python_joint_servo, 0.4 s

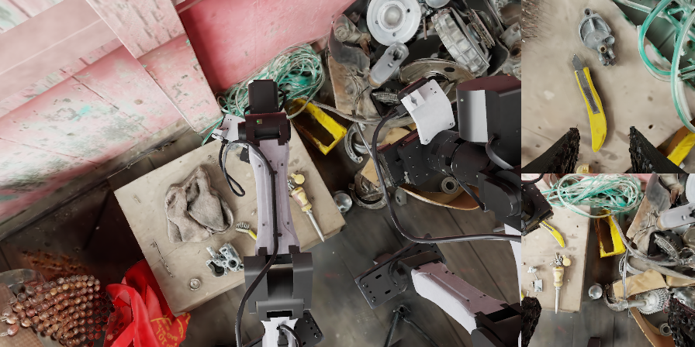R joints -13 78 99 -85 -7 -13, 277 -209 335, 45 3 -89, 3 -100 -2, 94. L joints -27 132 111 -66 -3 -66, 418 -28 74, 8 3 -100, 62 -78 3, 40. Camera 290 46 911, 9 -5 -99, -51 -86 0
right.servo_j([-0.228, 1.358, 1.726, -1.482, -0.125, -0.231])
right.gripper.move(0.094)
left.servo_j([-0.468, 2.305, 1.940, -1.144, -0.060, -1.148])
left.gripper.move(0.040)

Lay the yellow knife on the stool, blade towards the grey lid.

left.servo_j([-0.480, 2.318, 1.956, -1.217, 0.007, -1.276])
left.gripper.move(0.041)
